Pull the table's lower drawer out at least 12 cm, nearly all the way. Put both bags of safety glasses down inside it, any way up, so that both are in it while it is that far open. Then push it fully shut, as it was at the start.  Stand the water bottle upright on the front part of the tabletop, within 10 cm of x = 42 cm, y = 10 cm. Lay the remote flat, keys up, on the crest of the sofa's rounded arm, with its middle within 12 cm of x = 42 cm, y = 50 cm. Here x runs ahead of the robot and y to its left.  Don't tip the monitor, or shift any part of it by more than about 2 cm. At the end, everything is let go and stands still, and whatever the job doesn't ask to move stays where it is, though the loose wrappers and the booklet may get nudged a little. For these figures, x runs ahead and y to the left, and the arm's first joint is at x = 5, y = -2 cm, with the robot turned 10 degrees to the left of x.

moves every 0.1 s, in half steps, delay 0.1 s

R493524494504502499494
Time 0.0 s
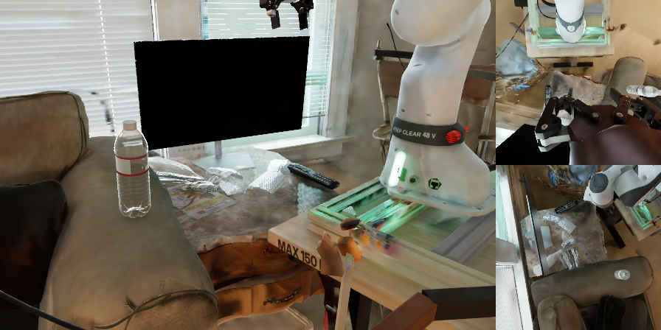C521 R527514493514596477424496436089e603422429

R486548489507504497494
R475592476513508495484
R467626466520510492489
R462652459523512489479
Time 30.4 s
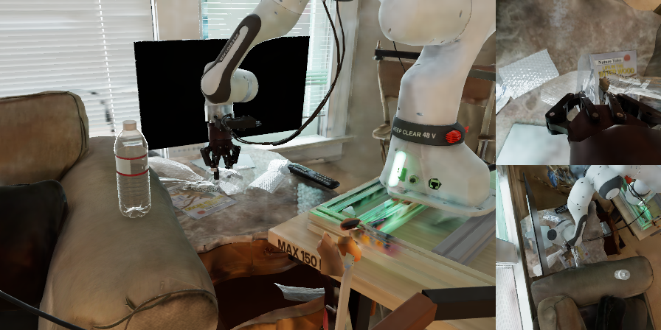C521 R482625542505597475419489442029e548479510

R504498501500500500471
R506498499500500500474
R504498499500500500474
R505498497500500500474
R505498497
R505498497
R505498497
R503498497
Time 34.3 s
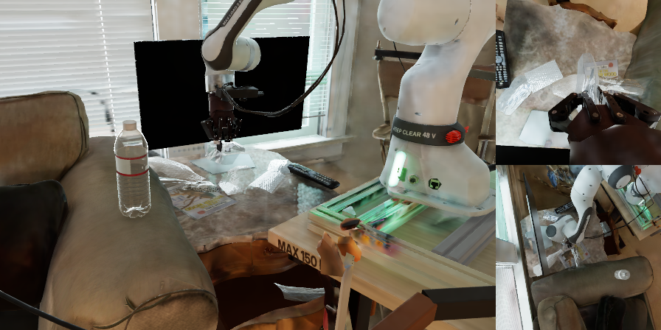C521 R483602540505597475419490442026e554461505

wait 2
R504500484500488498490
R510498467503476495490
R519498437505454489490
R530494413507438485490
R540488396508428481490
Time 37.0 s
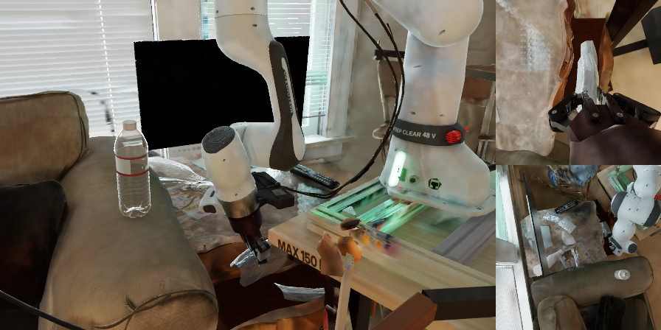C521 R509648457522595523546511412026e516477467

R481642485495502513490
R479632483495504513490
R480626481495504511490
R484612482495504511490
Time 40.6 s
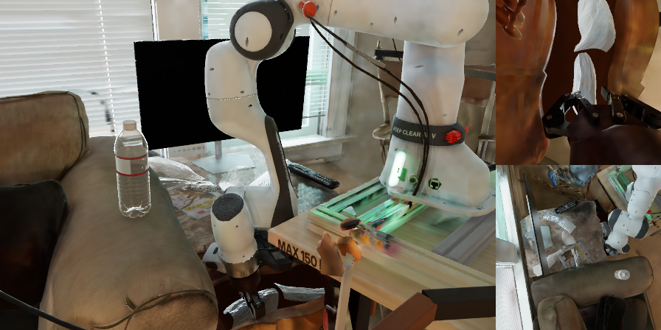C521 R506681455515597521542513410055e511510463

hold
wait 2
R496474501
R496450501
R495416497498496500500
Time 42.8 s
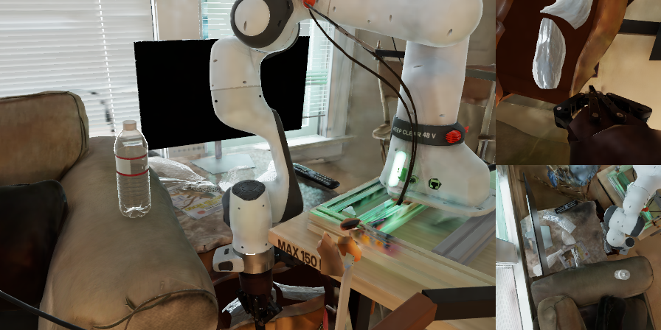C521 R508673432506600497563494422000e513507472

R462520559521586507500
R466520558521590507500
R471518555521592505500
R475518556521592507500
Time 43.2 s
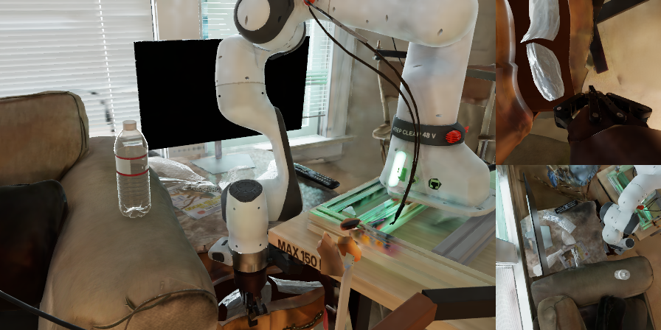C521 R505674438503600504530503404000e515507477

R477518556521592507500
R478516561523594507500
R479516565524594510500
R478516571526592512500
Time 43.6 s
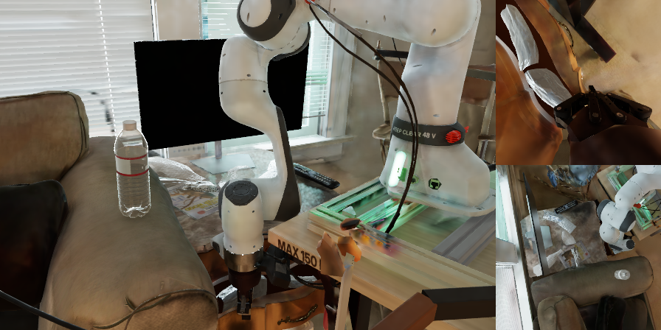C521 R500674444502599513479513403000e518508482

R479516573527592514500
R476514577531590517500
R475514581533590518500e503518503
R474516580533580518500e499520496
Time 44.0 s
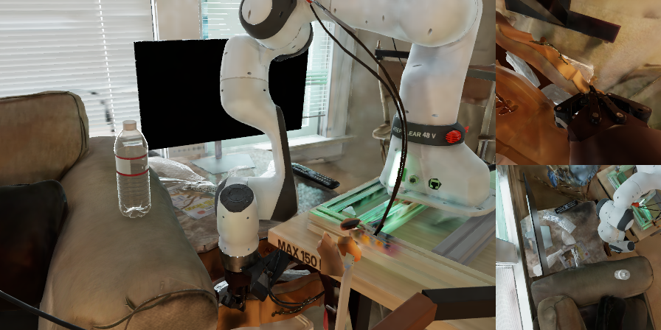C521 R497674452501597526438521424000e519508484

R471516582531572517500
R473516572528550513500
R478518563523534507500
R482518553518520504500
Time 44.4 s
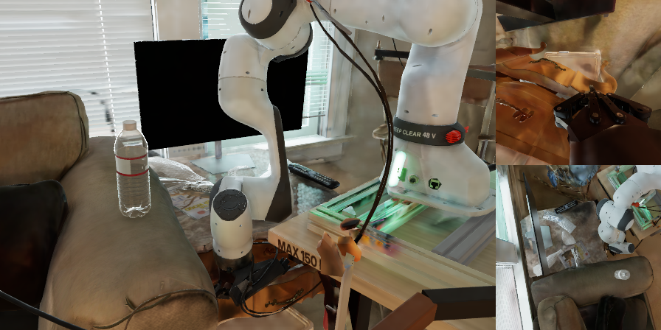C521 R493674461501593537419523447000e519508483

R485518550514512501500
R482518553514508501500
R478518563516506502500e492516482
R478518563516506500500e492516482
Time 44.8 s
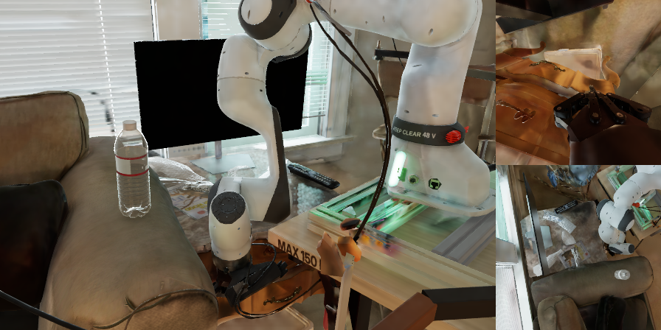C521 R493674462501592539416522450000e518508482

R478516563516506500500
R478516563515504499500
R478514563515504499500
R478514563513504499500
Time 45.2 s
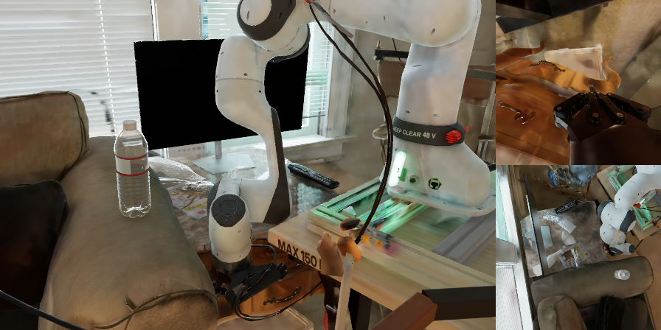C521 R493674462501592540416523450000e517508481

R478514563513504499500
R478514563513504499500
R479514563513504499500
R486502544509504498500
R494488527505504497500
R503468503499504494500
R513448480492504490500
R522404474481506485500
R529370472472506479500
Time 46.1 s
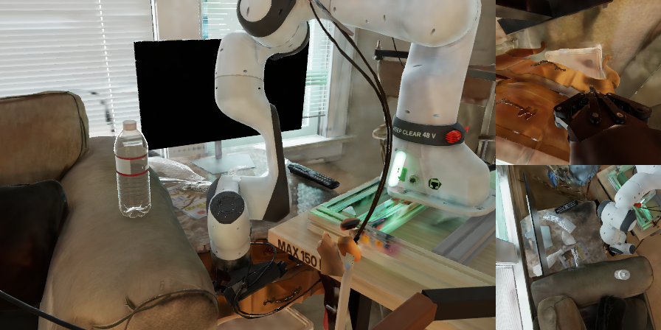C521 R493670460503592538416523451000e518503483

R529340488464506477500
R525322506462506477500
R515312514467504482500
R506312512472502487500
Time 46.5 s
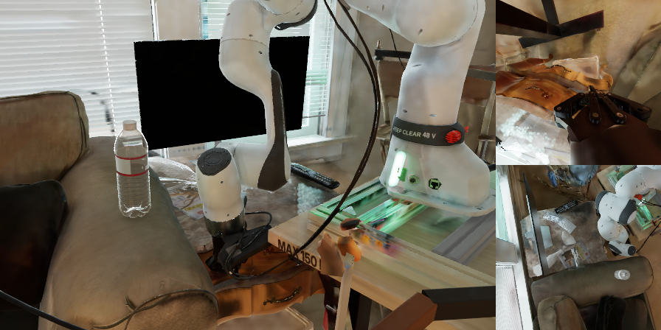C521 R494648457513597522416522450000e525485489

R493314505479500493500
R484316498482498496500e583342488
R476316499486498499500e584346472
R469316501487498501500
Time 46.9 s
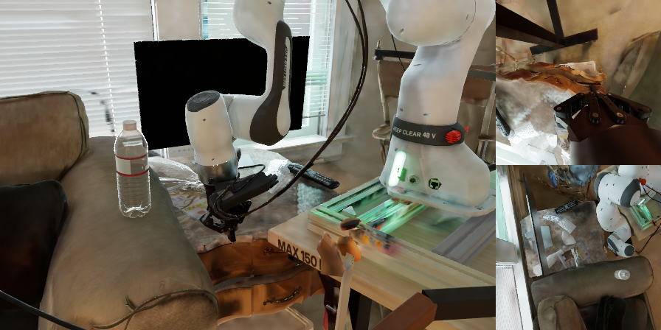C521 R492626457515598513416520449000e535466492

R466316507489498504514
R465316510490498506507
R466318515492496506512
R467320517495496505500
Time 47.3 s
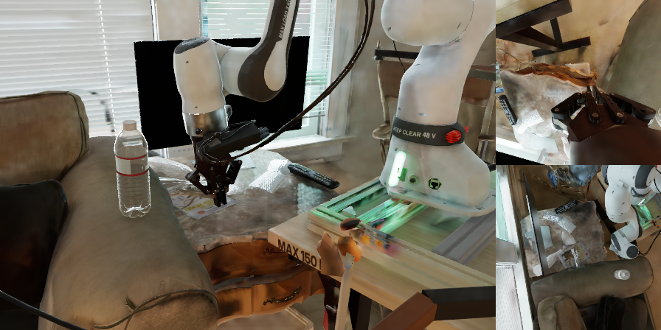C521 R486600454512599507416514448011e547448487

R465320519494496507518e606386403
R461320518496498507513e604392384
R455320518498496510524
R451320518501496513515
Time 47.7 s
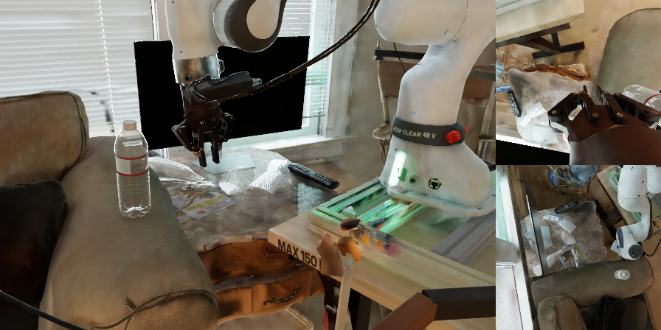C521 R480572453509600501415508448029e563433477

R433330507501496513526
R416342497501498513517
R383364473497498512515
R358378455495498511506
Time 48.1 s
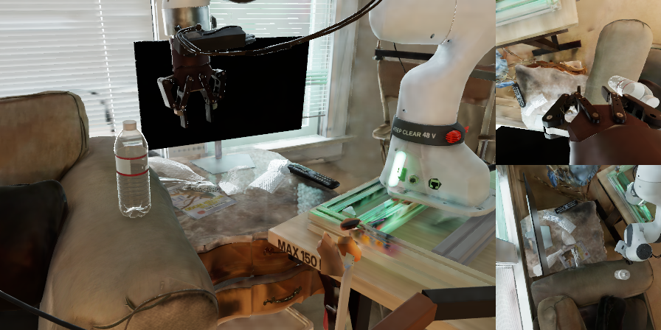C521 R473553451505600503415506448056e570426467

R377404464496496509505e455500453
R371424456498496508500e437514479
R366438451498498508500
R375450455497500505500
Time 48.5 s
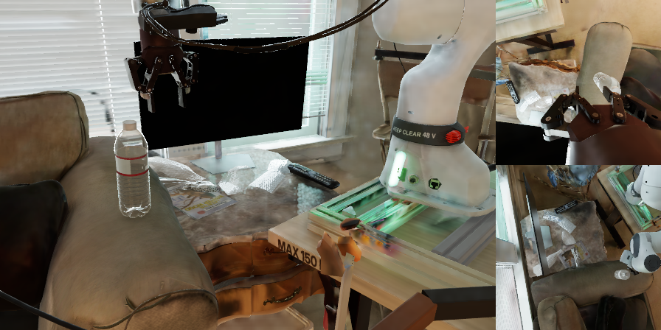C521 R459546443502600504416504446062e563427464

R390462459493502505500
R421474478489502502500
R444482495488502499500
R458484505490502500500
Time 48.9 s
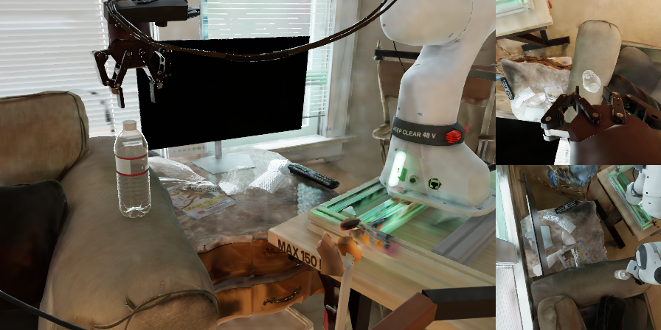C521 R449544437501600505416503446062e556430464

R464482506492502500500
R468478505491502502500
R470478504493502503500
R472478504494502501500
